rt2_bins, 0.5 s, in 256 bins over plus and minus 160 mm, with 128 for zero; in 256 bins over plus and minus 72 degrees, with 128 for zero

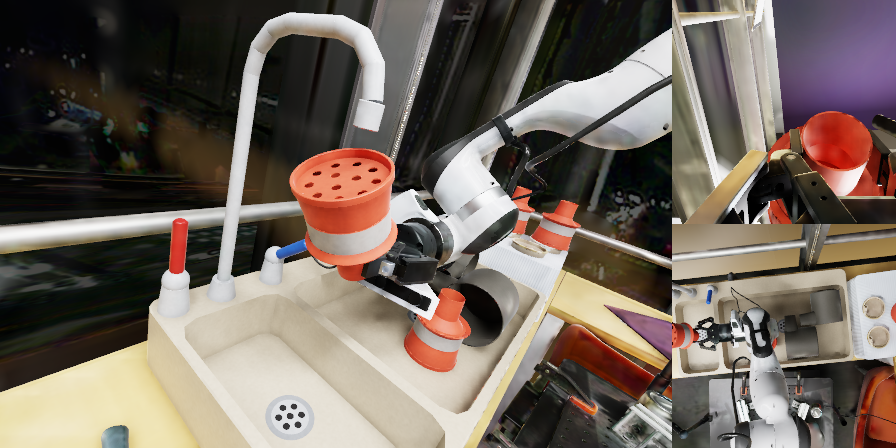R 532 294 261, -10 99 7, -99 -10 9, 47. Camera 313 576 428, 64 -69 -34, -66 -72 23

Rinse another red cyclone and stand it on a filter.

0 129 128 128 129 128 128 238
